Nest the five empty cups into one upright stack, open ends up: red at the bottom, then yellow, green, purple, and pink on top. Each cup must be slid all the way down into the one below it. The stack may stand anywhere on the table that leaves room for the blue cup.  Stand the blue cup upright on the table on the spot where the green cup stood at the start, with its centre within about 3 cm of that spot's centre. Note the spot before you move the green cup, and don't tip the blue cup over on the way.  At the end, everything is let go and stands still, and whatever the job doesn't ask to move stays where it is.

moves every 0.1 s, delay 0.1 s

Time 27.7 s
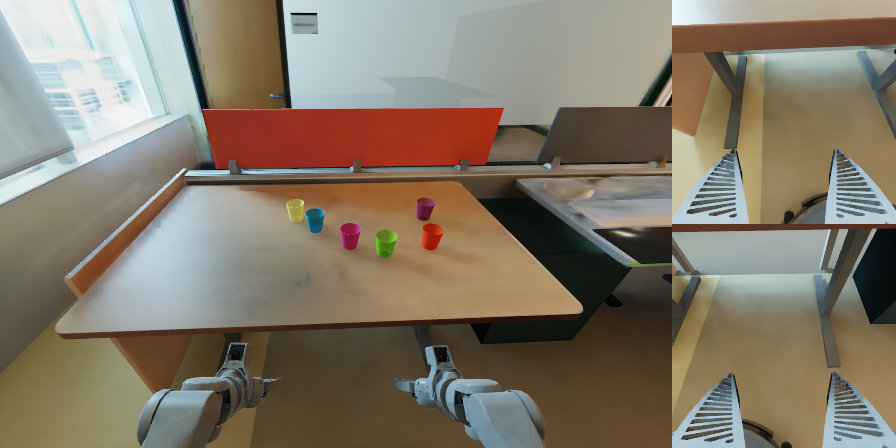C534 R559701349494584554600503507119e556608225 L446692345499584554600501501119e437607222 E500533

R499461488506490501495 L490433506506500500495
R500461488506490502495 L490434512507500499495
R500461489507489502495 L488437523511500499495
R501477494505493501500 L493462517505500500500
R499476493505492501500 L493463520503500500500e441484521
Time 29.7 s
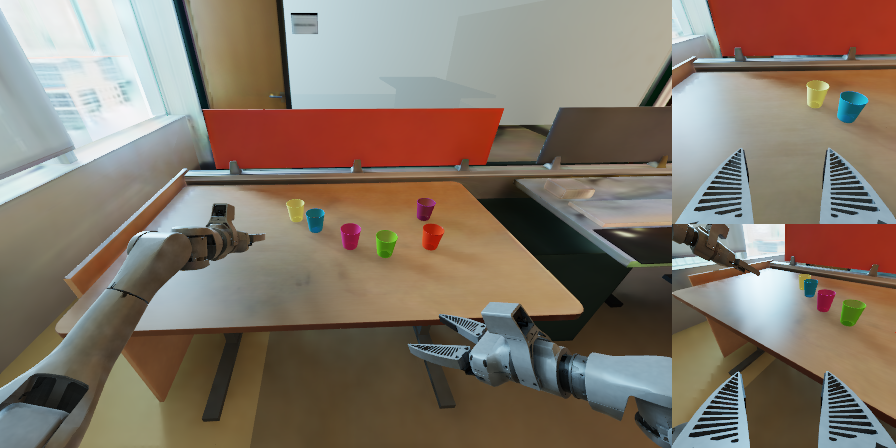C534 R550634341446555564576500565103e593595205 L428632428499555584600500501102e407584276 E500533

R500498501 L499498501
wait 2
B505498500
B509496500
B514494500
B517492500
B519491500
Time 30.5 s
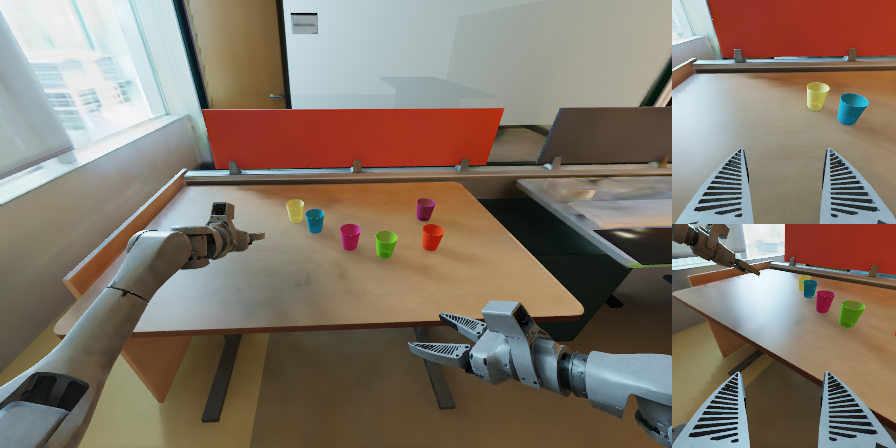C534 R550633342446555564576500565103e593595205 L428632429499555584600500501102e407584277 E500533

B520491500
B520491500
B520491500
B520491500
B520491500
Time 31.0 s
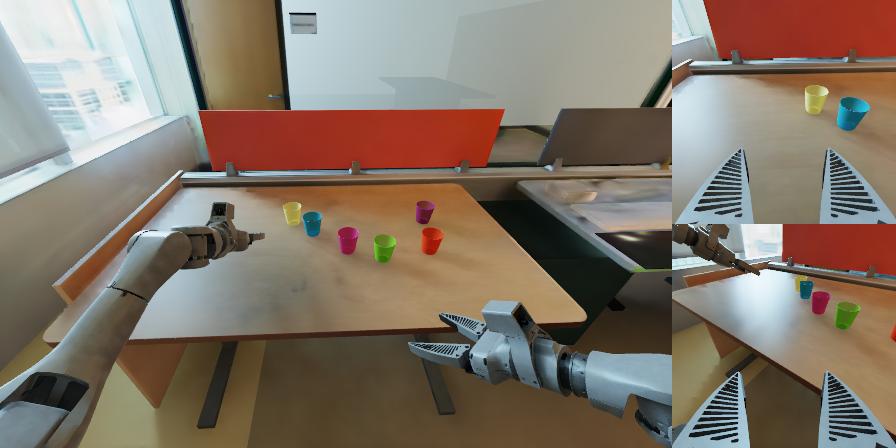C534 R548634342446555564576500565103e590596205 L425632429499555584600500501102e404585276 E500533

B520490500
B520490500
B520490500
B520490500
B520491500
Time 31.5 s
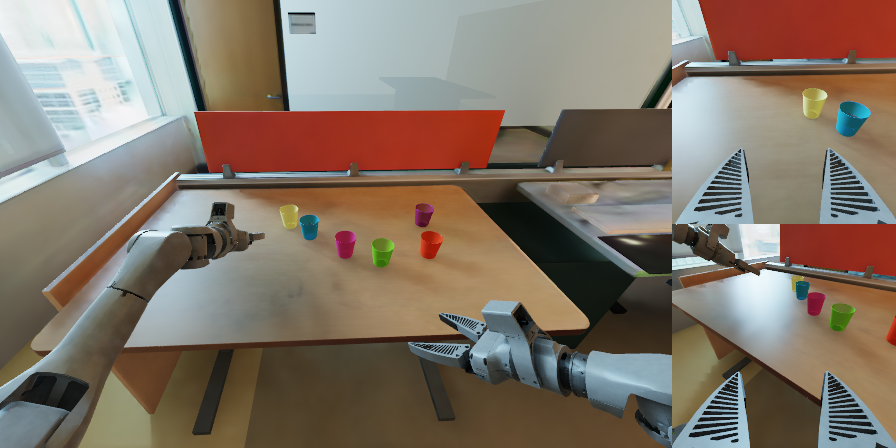C534 R551633343446555564577500564103e592595206 L430632432500555584600500500102e407584280 E500533

B520491500
B519491500
B519491500
B519491500
B520490500
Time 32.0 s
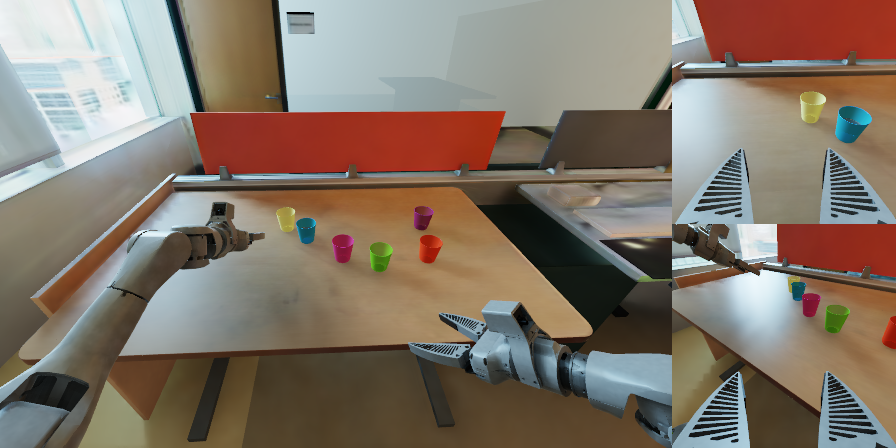C534 R550633343446555564577500564103e591595206 L428632431499555584600500501102e406584279 E500533

B520490500
B520490500
B520490500
B520491500
B520491500
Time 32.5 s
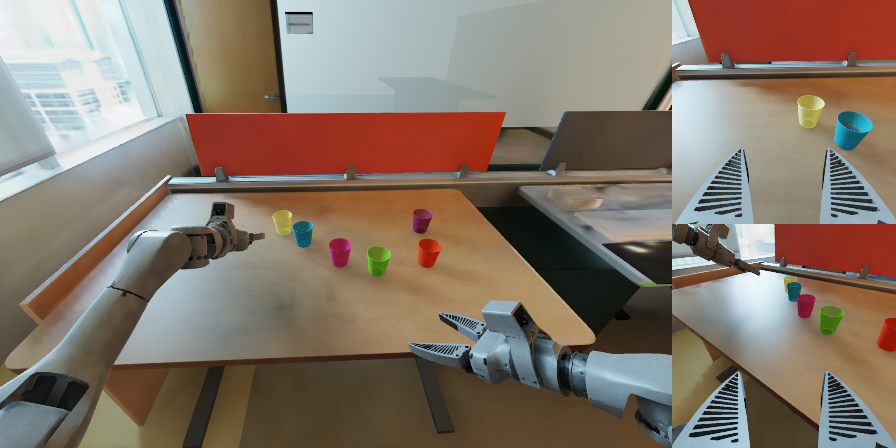C534 R549633342446555564577500564103e591595205 L427631430500555584600500501102e405584277 E500533

B520491500
B520491500
B520491500
B520490500
B520490500
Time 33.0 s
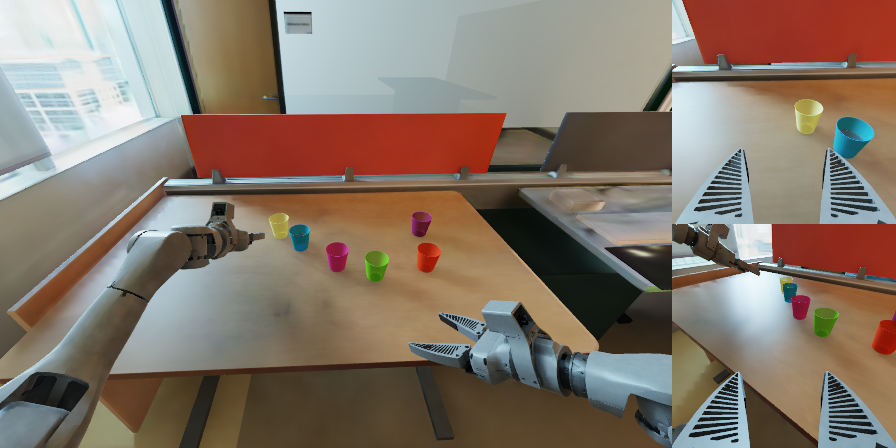C534 R549633342445555563576500565103e593595206 L427632429498555584600500502102e406584276 E500533

B520490500
B520490500
B520491500
B520491500
B520491500
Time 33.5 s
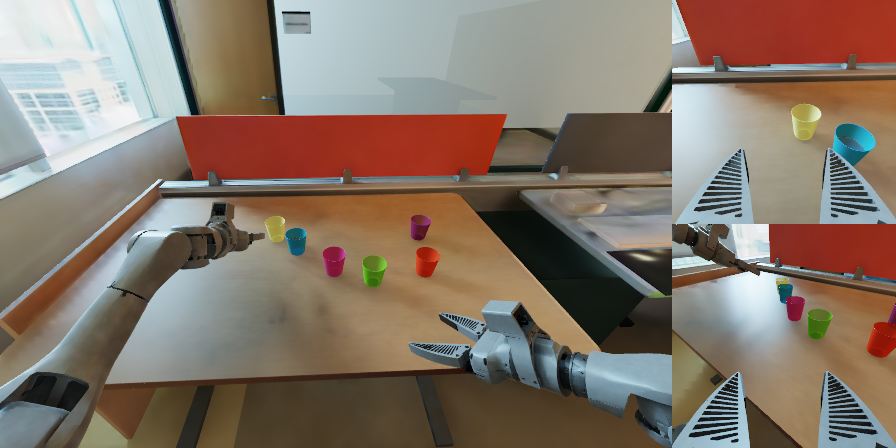C534 R551633342446555564577500564103e592595205 L429632431500555584600500500102e406584278 E500533

B520491500
B520491500
B520490500
B520490500
B519490500
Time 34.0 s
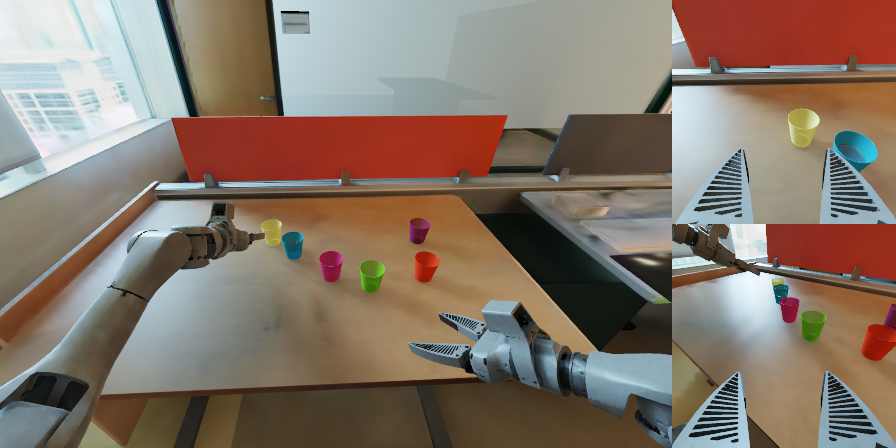C534 R551633341446555563576500565103e594595205 L428632428499555584600500502102e407584275 E500533

B519490500
B519491500
B520491500
B520491500
B520491500
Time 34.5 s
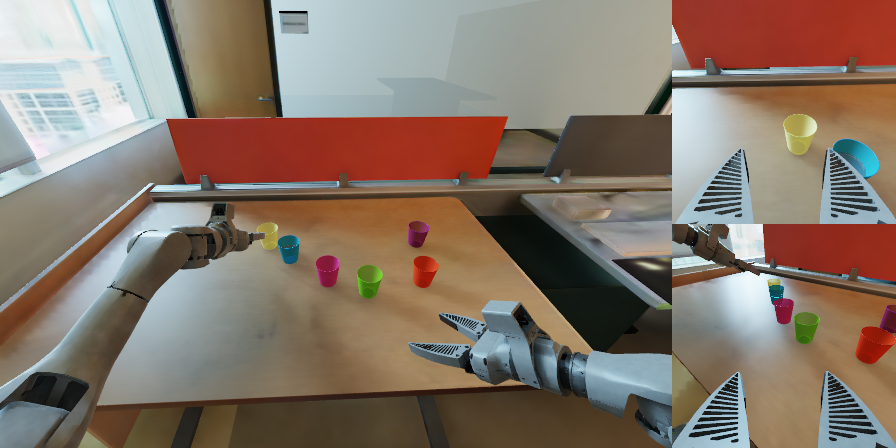C534 R546629339446555564577500564103e588591202 L425627427499555584600500501102e402580275 E500533

B520491500
B520490500
B520490500
B520490500
B520490500
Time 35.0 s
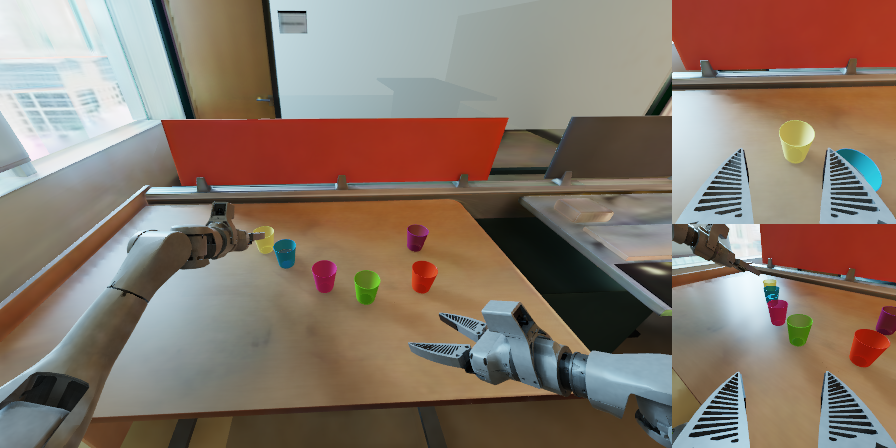C534 R549631346446555564576500565103e591593210 L426629434499555584600500501102e405582282 E500533

B520491500
B520491500
B520491500
B520491500
B520491500
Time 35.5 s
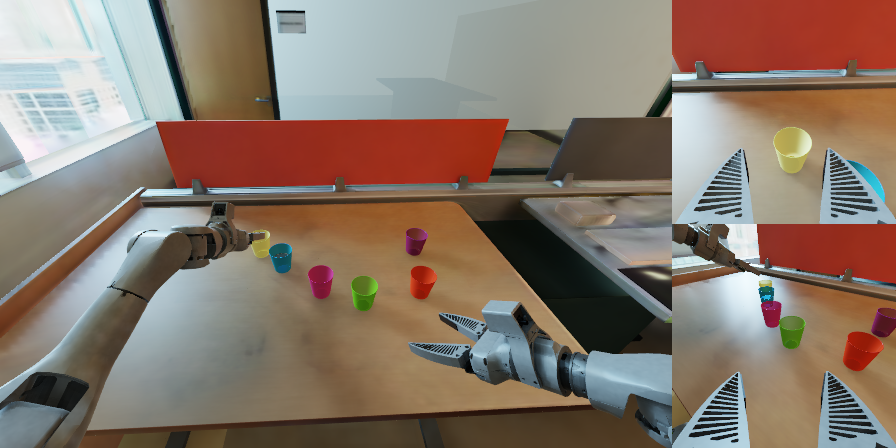C533 R548632343446555564577500564103e589594206 L426630431500555584600500500102e404583279 E500533

B520490500
B520490500
B515492500
B511494500
B506497500
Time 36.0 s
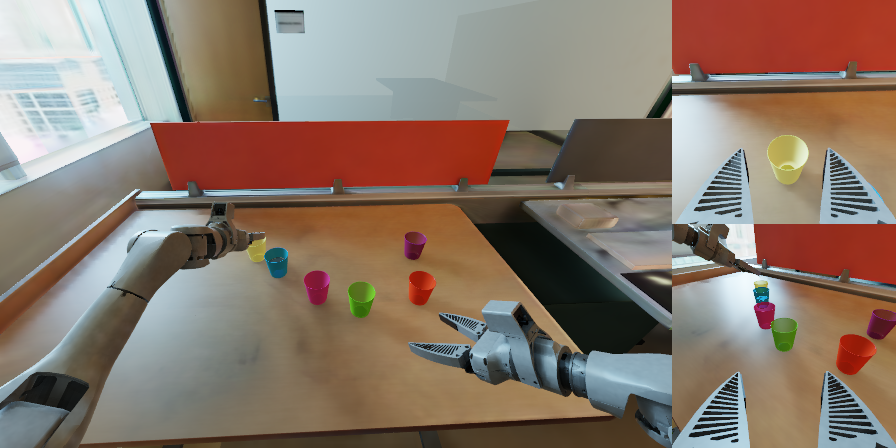C534 R548635337446555564577500564103e590597200 L426633425499555584600500501102e404586272 E500533

hold
hold
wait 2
L502511509
L503522517
L502530523
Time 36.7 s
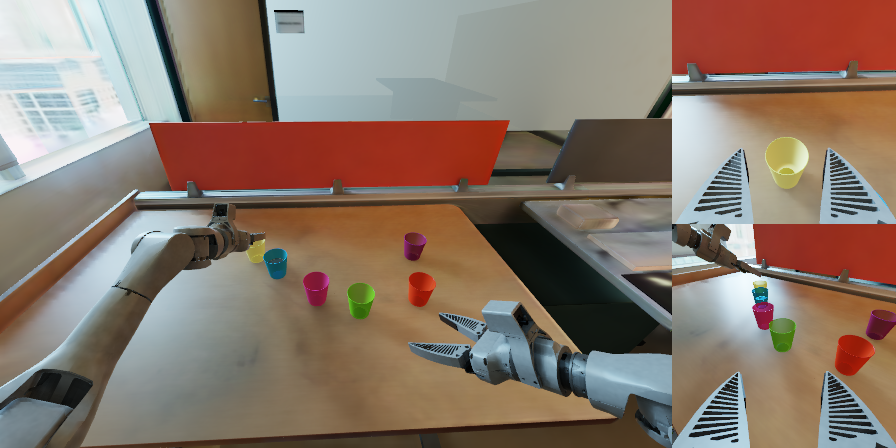C533 R549631342446555564577500564103e590593205 L428632432500555584600500500102e405581280 E500533

L500531528
L500523522500500500494
L500513515500500500494
L500506508500499500489
L501503504500499500492
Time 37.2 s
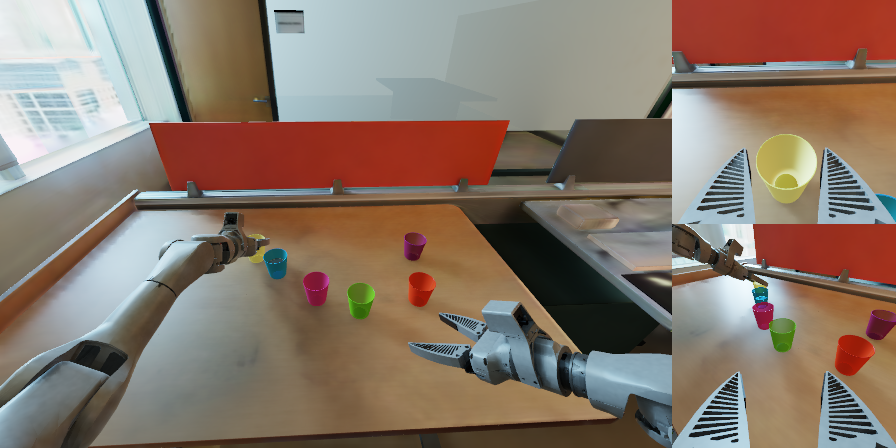C533 R549631342446555564577500564103e590593205 L428644442500555584600500500093e411579288 E500533

L501502502500500500483
L500502501500500500487
L500502500500500500491
L501502499500500500492
L501502499500500500492
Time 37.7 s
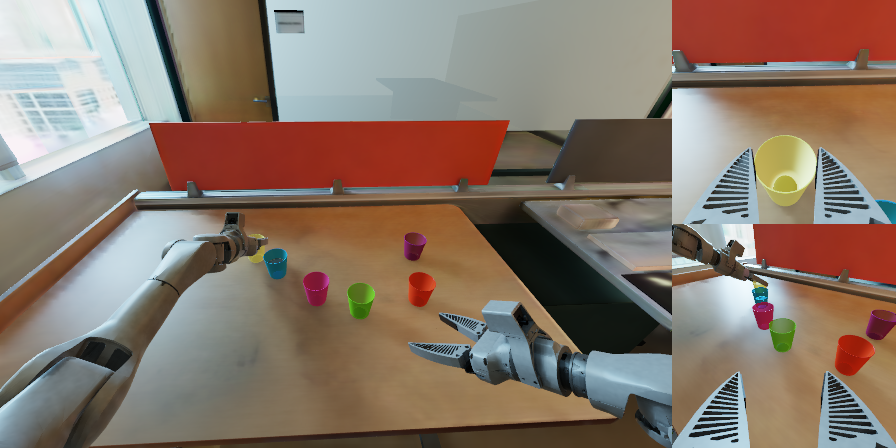C533 R549631342446555564577500564103e590593205 L428644443499555584600500501082e411578289 E500533

hold
L500502499
L500502499
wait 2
L501485499500502500490
L501469499500503500490
L509449497500506500490
L518438495500508500490
L536443490500510500490
L551455483500512500490
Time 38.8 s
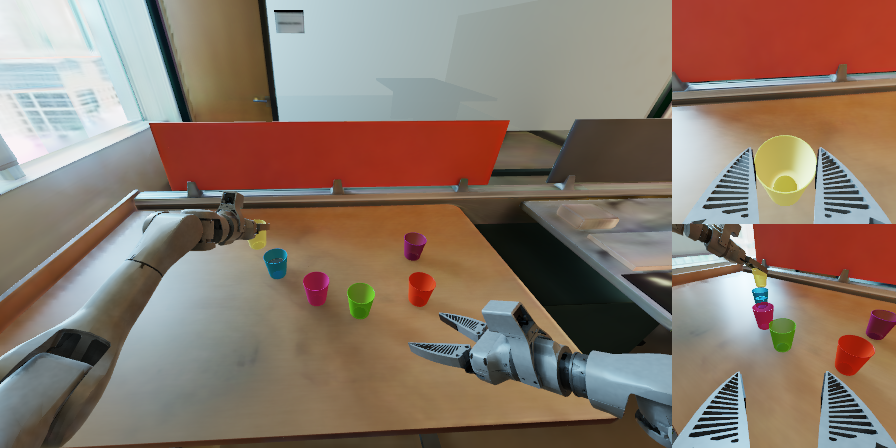C533 R549631342446555564577500564103e590593205 L434625441507555583600501491082e406575288 E500533

L561471478500513499490
L563481477501514499490
L567493475500515500490
L568497474499516500490
L568499475499517499490
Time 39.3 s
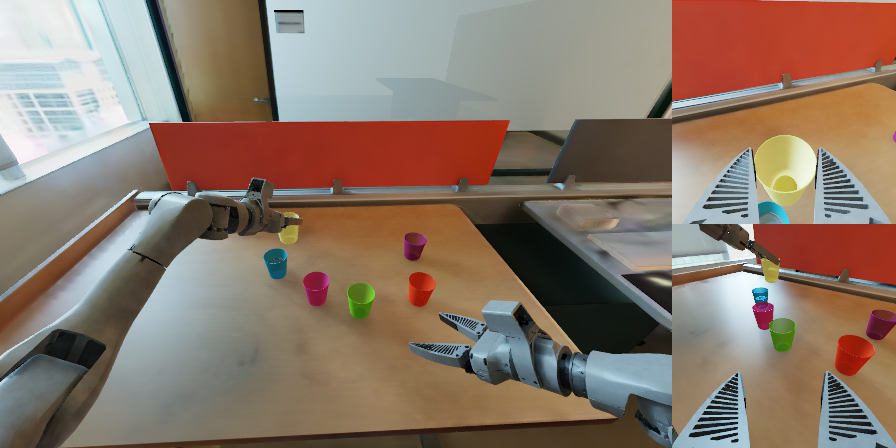C533 R549631342446555564577500564103e590593205 L466614429528555579594501467082e406575288 E500533

L567498476500517499490
L565498478501516500490e508500508
L565498479501516500490e511499510
L568498478501516499490
L566497479501516499490
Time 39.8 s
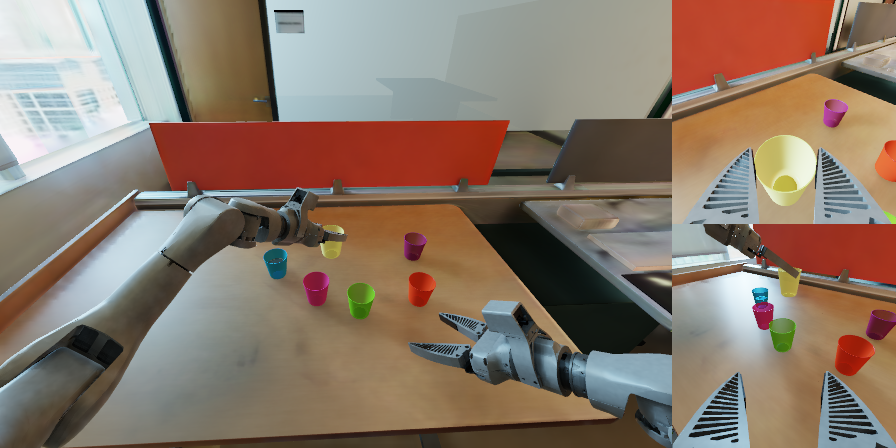C533 R549631342446555564577500564103e590593205 L501617415550556566580500440082e410575292 E500533

L565499480501515499490
L564498481501514499490
L566498480501513499490
L566497480501512500490
L568496479501511500490
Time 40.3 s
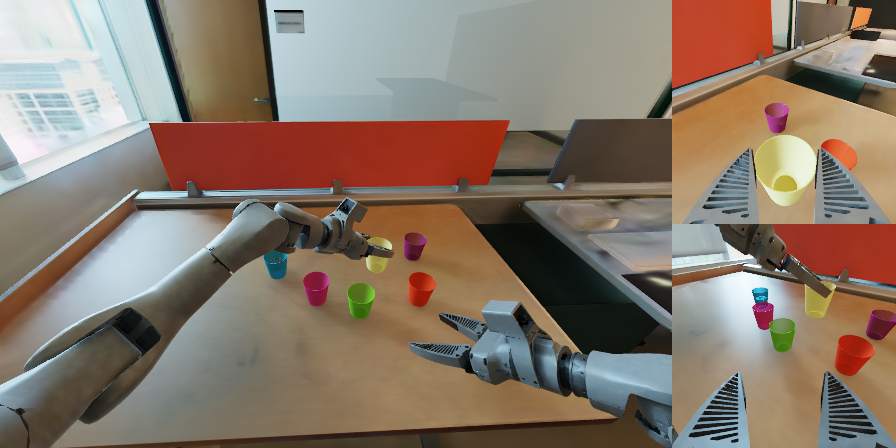C533 R549631342446555564577500564103e590593205 L535620402566556551562499421082e420573300 E500533

L568494480501510499490
L558494482501507499490e534502510
L548493486501505499490e531503506
L528496490500503499490
L510499496
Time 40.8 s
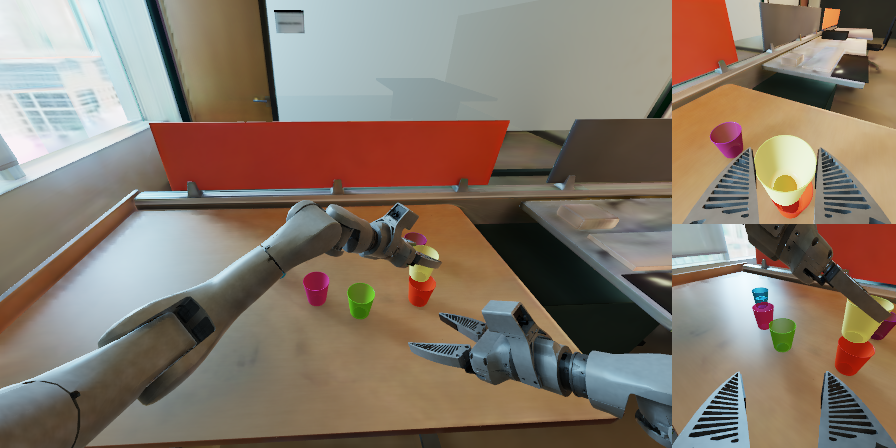C533 R549631342446555564577500564103e590593205 L563620393572555542550500414082e435573306 E500533

L500498502
L499498502
L500498501
L500498501
L499498501
L500498501
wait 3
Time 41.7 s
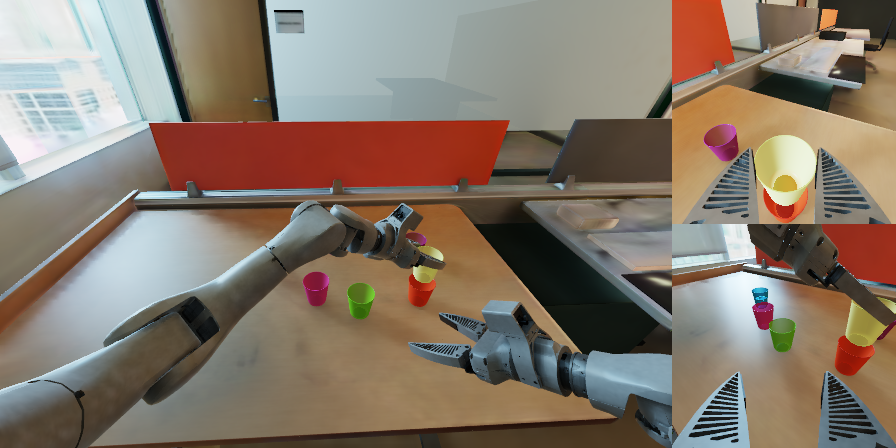C533 R549631342446555564577500564103e590593205 L565619392572555542550500413082e436573306 E500533

hold
L500512500
L500523500
L500537498
L499543498
L499540497
L500534497
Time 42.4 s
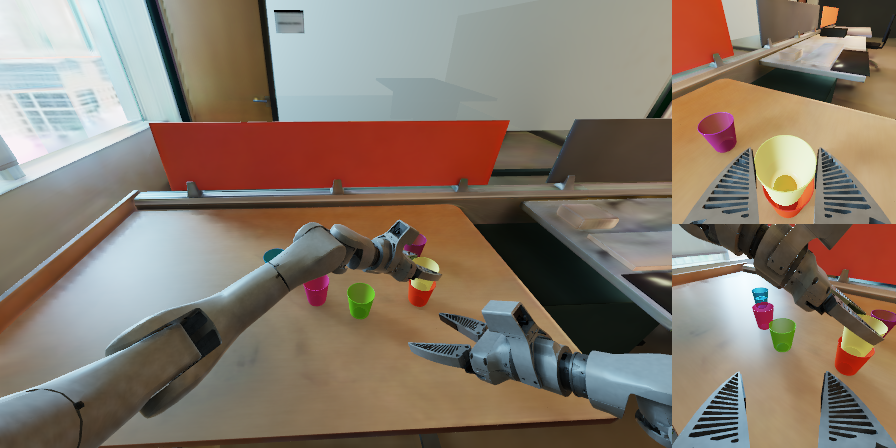C533 R549631342446555564577500564103e590593205 L564632393572554542550501414082e437576304 E500533

L501525497
L501518497
L501510497499500500519
L501506497499500500519
L501504497499500500514
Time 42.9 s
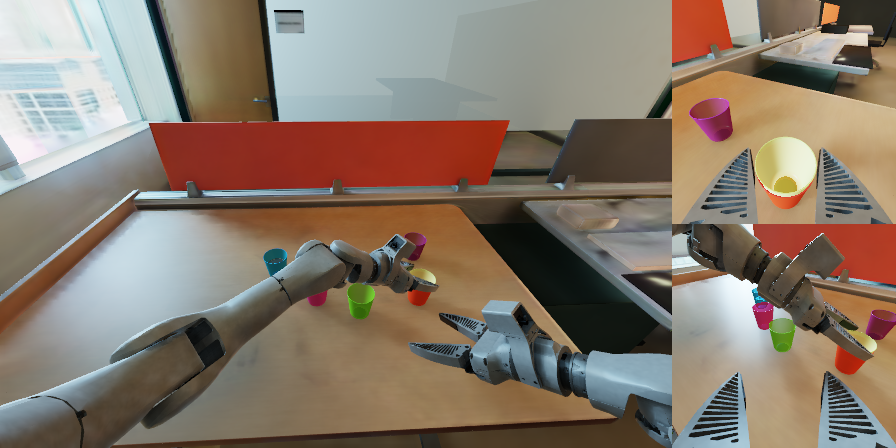C533 R549631342446555564577500564103e590593205 L564641393572555542550500414091e439578303 E500533

L500504497
L500504498
L500504498
L501502498
L501501498
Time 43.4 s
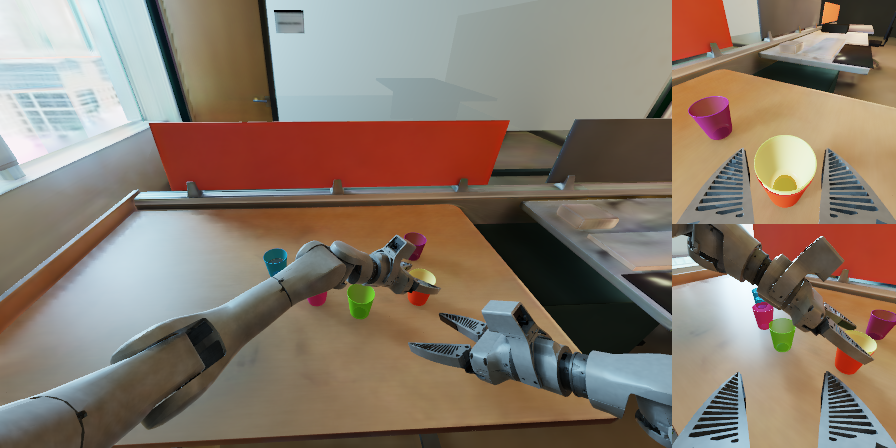C533 R549631342446555564577500564103e590593205 L564642393572555542551500414099e438578303 E500533

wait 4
L496487500
L493474501500498500500
R491501511 L469471507501495500500
R482501522 L449476509501493500500
R472500537 L435490511500491501500
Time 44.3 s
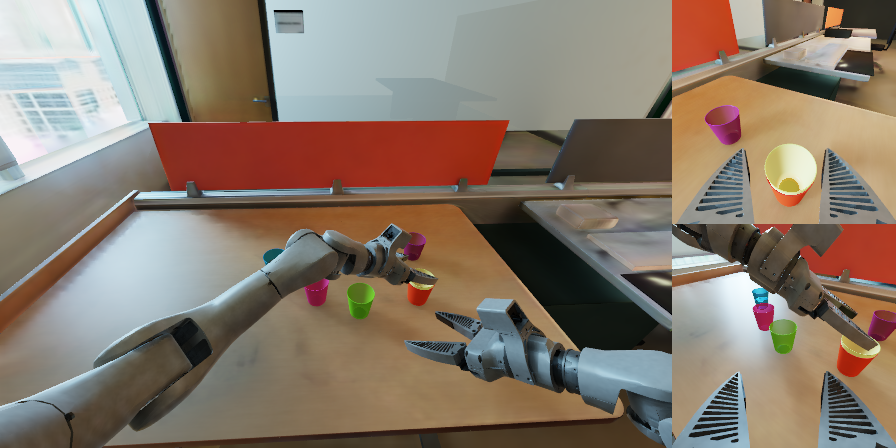C533 R546631344446555564577501564103e589595209 L557631394571554545554500416099e432578301 E500533

R465500547501501500500 L432498509499490501500
R463497554 L431503509499488501500
R463496556 L431506508499487501500e473513469
R470495549 L432508507499487501500e477513468
R476494540 L433509507499487501500
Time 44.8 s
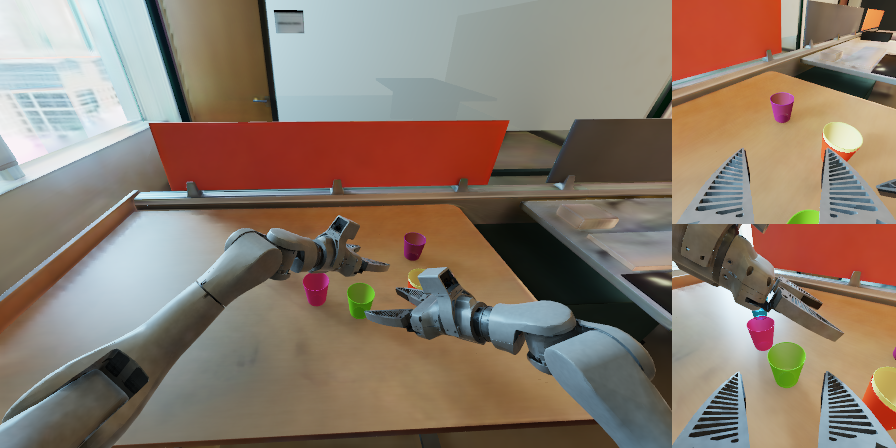C533 R527633366446555564577501564103e585603232 L523628401560554559570500429099e416582289 E500533

R487497522 L433509507499487501500
R497497509 L434508507499486500500
L434508507499487500500
R500502500 L434509506499488500500
R500502500 L433507508499488501500
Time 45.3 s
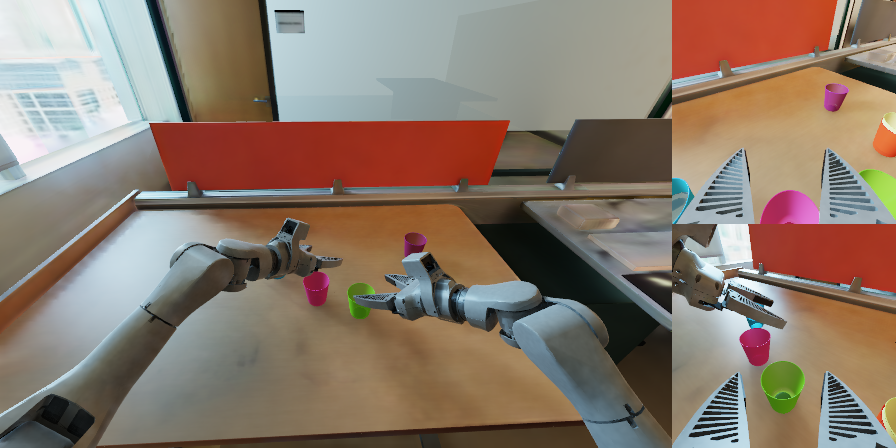C533 R522631373446554565577500564103e582605241 L489630406545554571585500447099e406585275 E500533

R500502500 L435506508500489501500
L435505509500490500500e489499482
L434506509499491500500e490498485
L444505507499494501500
L454503506500496501500
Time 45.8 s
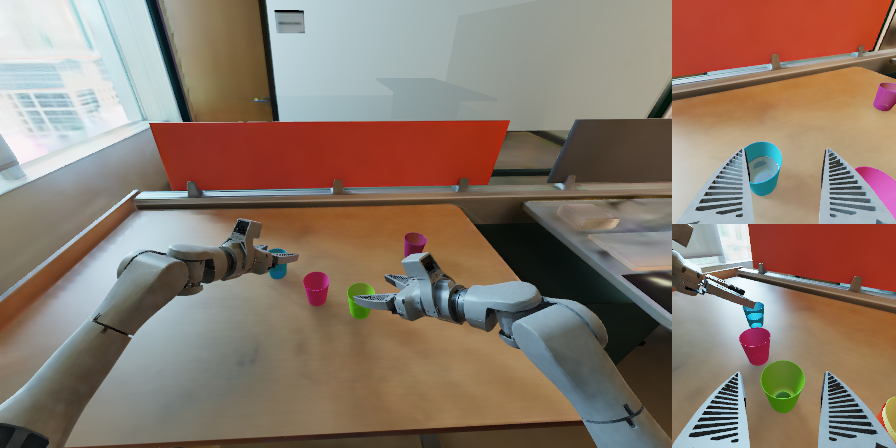C533 R522631373446554565577500564103e582605241 L456632411531555578593499463099e400584267 E500533

L473501504
L489501502
L497500501
L497500501
L498499501
L498500501
L498500501
hold
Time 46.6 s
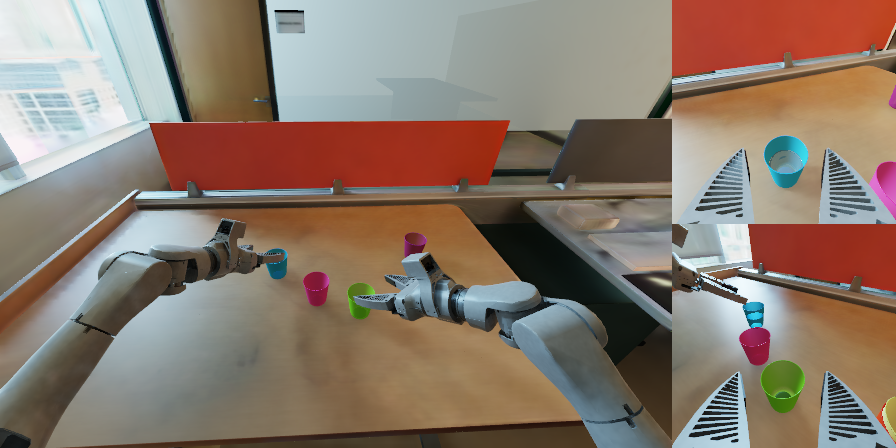C533 R522631373446554565577500564103e581605241 L447632412529555579594500465099e397582265 E500533

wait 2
R495509506
R490518511
R487521516
R486523519
R489517516502501501493
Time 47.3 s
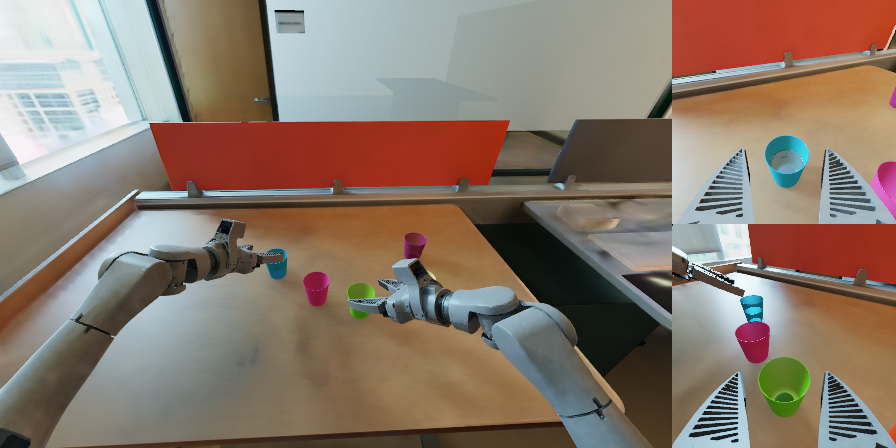C533 R518640378447555564577501564103e579605243 L447632413529555579594500465099e397582265 E500533

R493509511502501501493
R496504505501500500488
R498500503500500500492
R499499502500500500483
R499500501500500500487
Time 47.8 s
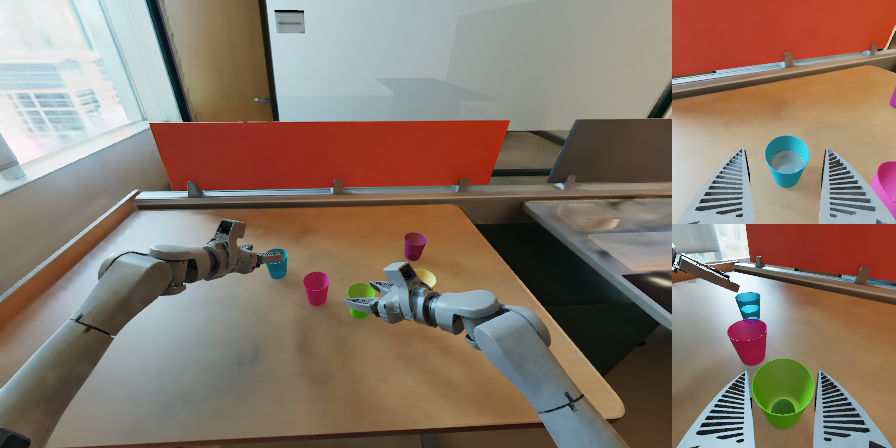C533 R515644381447554565578500563085e576606245 L447632413529555579594500465099e397582265 E500533

R500501501500500500491
R500501500500500500492
R500500500500500500492
hold
R503485500
R507469501500501500490
R526451508501504501490
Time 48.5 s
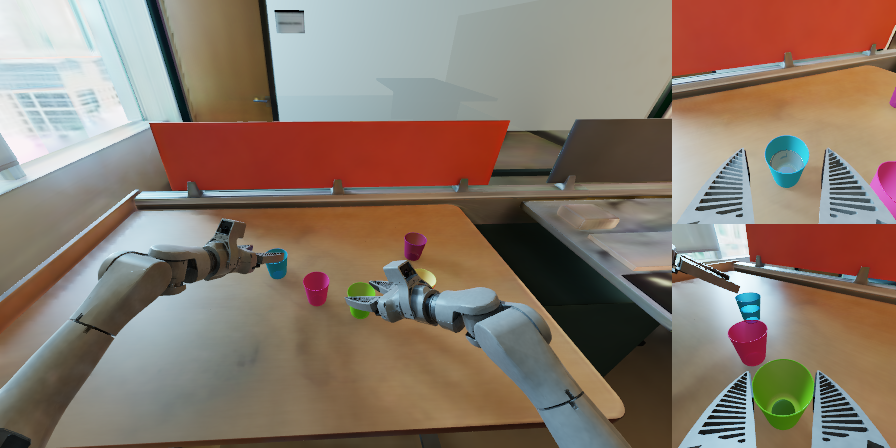C533 R516641381448555565578500563082e577606246 L447632413529555579594500465099e397582265 E500533

R540445511501505501490
R551449513501506500490
R556454514500506500490
R561464515500506500490
R564471517501506500490
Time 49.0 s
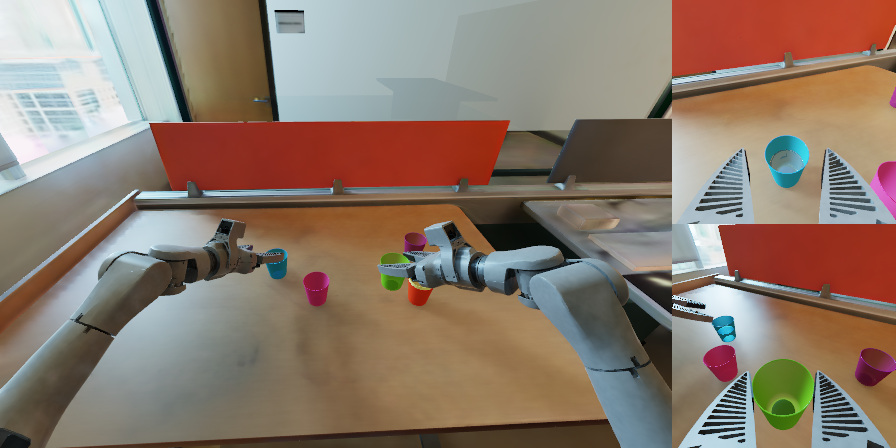C533 R540618387454554570584501554082e583603254 L447632413529555579594500465099e397582265 E500533

R554493514500504500490
R543509511500503500490
R522508505
R507504500
Re506498499
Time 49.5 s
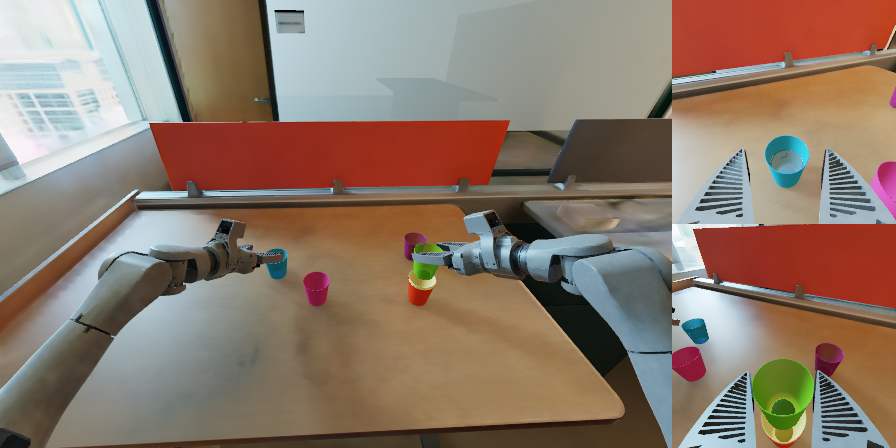C533 R561616393459554573587500549082e590599257 L447632413529555579594500465099e397582265 E500533

Re506498499
hold
hold
hold
hold
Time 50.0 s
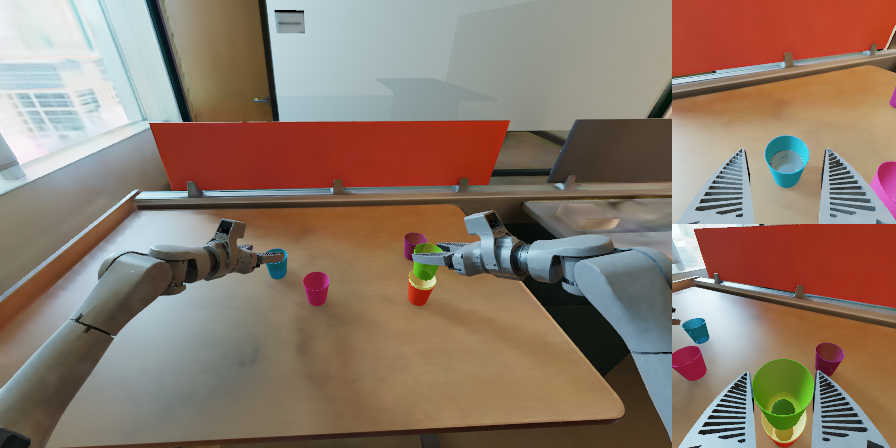C533 R561617393459554573587500549082e591599256 L447632413529555579594500465099e397582265 E500533

hold
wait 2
R500511500
R500522500
R499536499
R498542499
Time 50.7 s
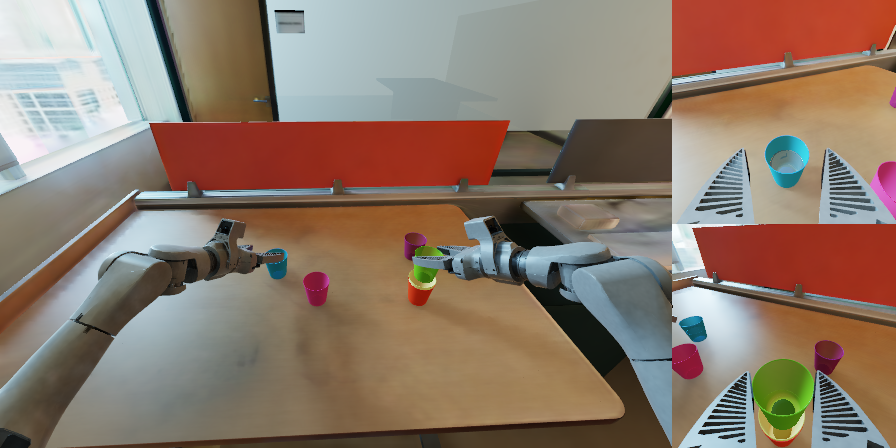C533 R561621393459553574587500549082e591600254 L447632413529555579594500465099e397582265 E500533

R498539499
R498534499
R498525499
R498518498
R498510499499499499519
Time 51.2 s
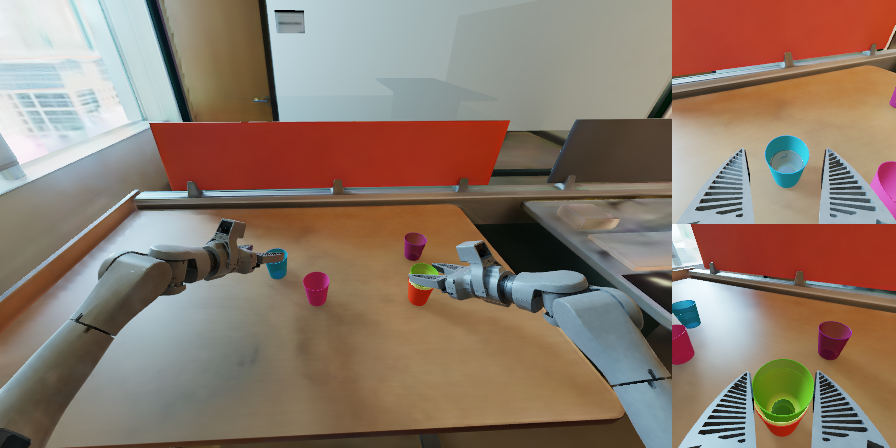C533 R561636393459553574587500549082e588602249 L447632413529555579594500465099e397582265 E500533

R498506499499499499519
R499502500500500499514
R498501500
R497501500
R497502499
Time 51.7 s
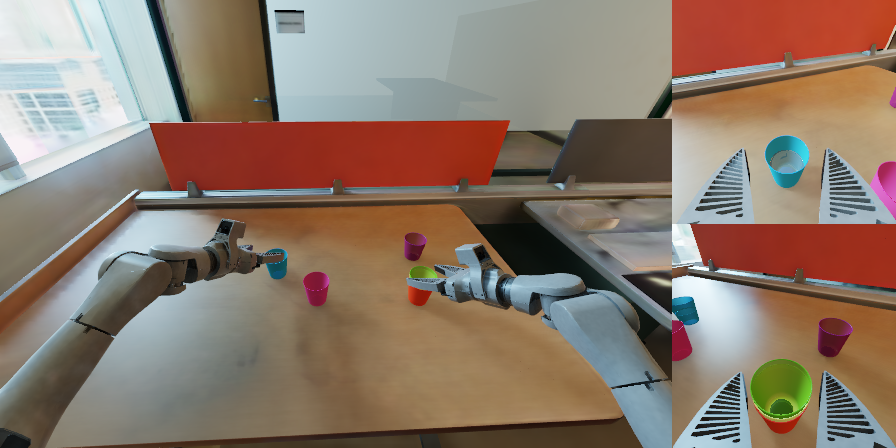C533 R562638393459554574587500549098e588602249 L447632413529555579594500465099e397582265 E500533

R498501500
hold
hold
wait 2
R502486507500502500500 L503508506
R504472514500504500500 L507517513
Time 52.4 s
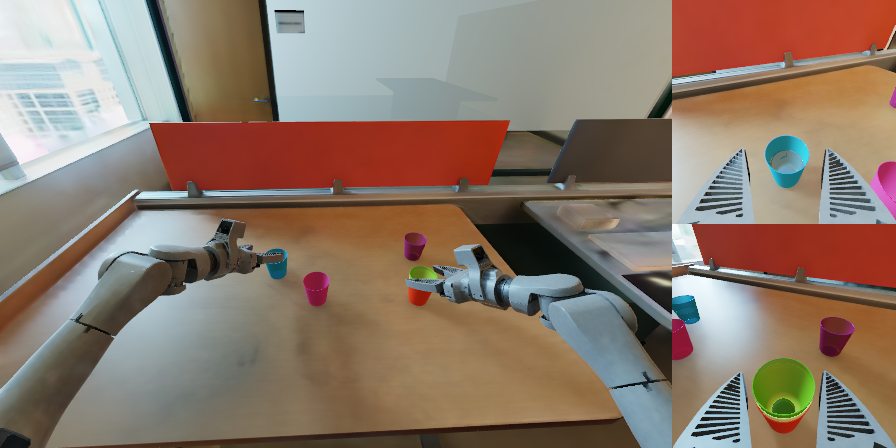C533 R561638393459555573587500549098e587602251 L447633413529555579594500465099e398582266 E500533

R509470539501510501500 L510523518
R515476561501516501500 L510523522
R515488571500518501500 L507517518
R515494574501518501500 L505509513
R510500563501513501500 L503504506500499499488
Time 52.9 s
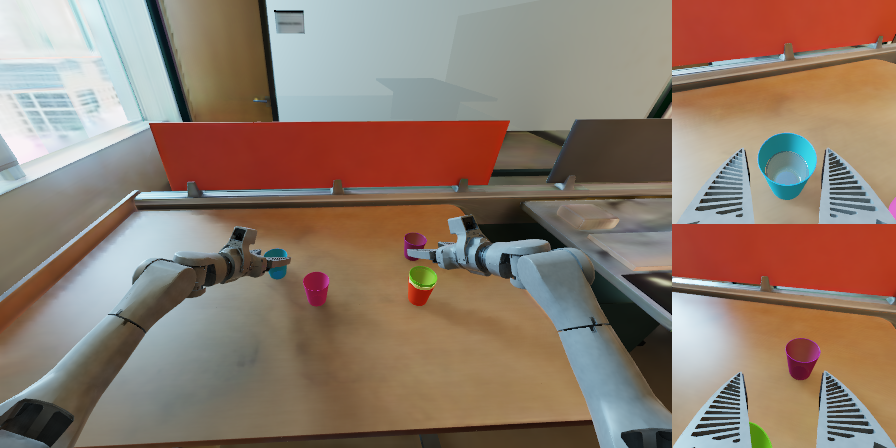C533 R569631417478555581596499527098e578600269 L450644421528555579594501466099e403583273 E500533

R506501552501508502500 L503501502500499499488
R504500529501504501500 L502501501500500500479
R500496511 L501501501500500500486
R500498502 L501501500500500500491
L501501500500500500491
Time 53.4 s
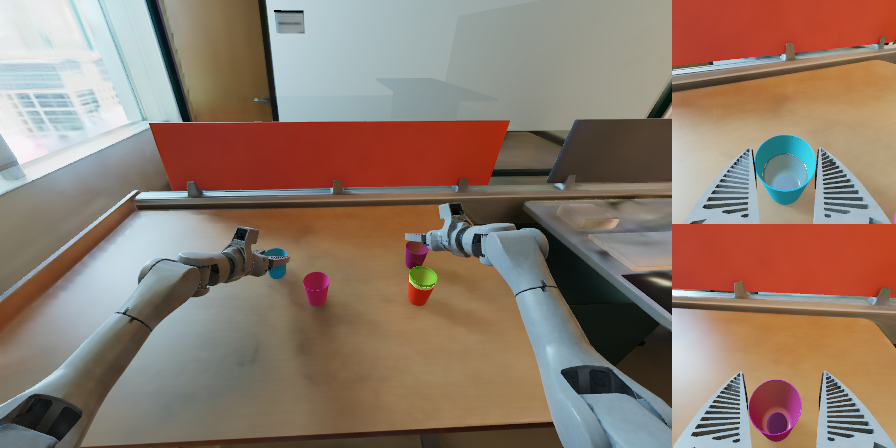C533 R571632434486554583599500516098e569595283 L451644422528555579594500466081e404584274 E500533

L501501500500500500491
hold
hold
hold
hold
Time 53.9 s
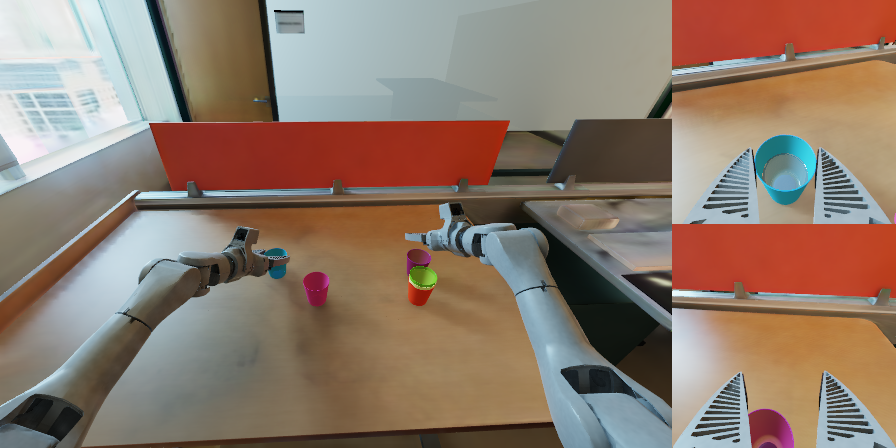C533 R571632434486554583599500516098e569595283 L451644422528555579594500466081e403583274 E500533

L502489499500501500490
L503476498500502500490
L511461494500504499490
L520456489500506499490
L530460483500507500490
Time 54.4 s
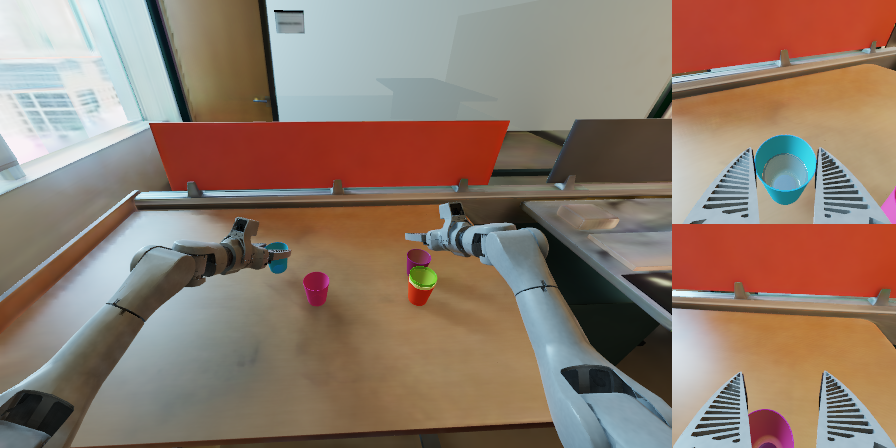C533 R571632434486554583599500516098e569595283 L454635420531555577593500463081e402582274 E500533

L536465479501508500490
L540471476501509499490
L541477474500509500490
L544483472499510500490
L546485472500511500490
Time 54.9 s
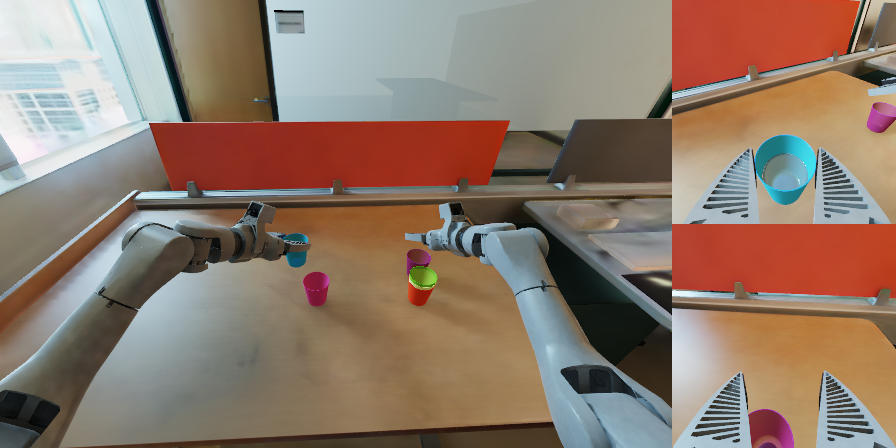C533 R571632434486554583599500516098e569595283 L473620409542555572586500449081e400581274 E500533

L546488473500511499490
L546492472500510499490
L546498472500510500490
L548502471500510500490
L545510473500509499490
